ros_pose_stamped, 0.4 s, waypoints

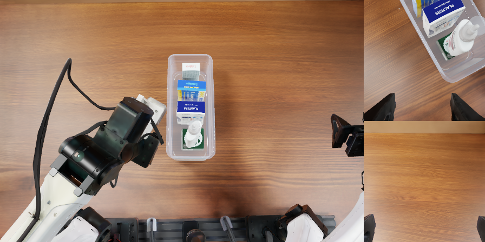R 248 -381 229, 86 3 -51, 3 -100 -1, 94. L 214 107 230, 42 -23 -88, -50 -87 -1, 49. Camera 31 27 911, 30 0 -95, -2 -100 0
right_pose: {position: {x: 0.2476, y: -0.3813, z: 0.2285}, orientation: {x: -0.869, y: -0.010, z: -0.495, w: 0.014}}
right_gripper: {position: 0.0939}
left_pose: {position: {x: 0.2142, y: 0.1075, z: 0.2295}, orientation: {x: 0.936, y: -0.249, z: 0.241, w: 0.060}}
left_gripper: {position: 0.0492}

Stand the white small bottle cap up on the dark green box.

right_pose: {position: {x: 0.2468, y: -0.3802, z: 0.2290}, orientation: {x: -0.867, y: -0.014, z: -0.498, w: 0.010}}
right_gripper: {position: 0.0945}
left_pose: {position: {x: 0.2091, y: 0.1097, z: 0.2320}, orientation: {x: 0.934, y: -0.258, z: 0.238, w: 0.066}}
left_gripper: {position: 0.0499}
